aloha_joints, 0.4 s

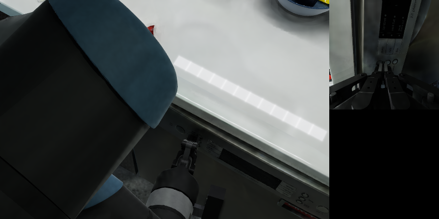R joints -232 -44 136 -151 -35 -37, 448 -34 -77, 46 74 -50, -26 -42 -87, 1. Camera 321 -315 811, 10 38 -92, 97 -26 0
[-4.056, -0.775, 2.381, -2.633, -0.619, -0.643, 0.01]

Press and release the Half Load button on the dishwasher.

[-4.104, -0.807, 2.394, -2.565, -0.652, -0.704, 0.48]
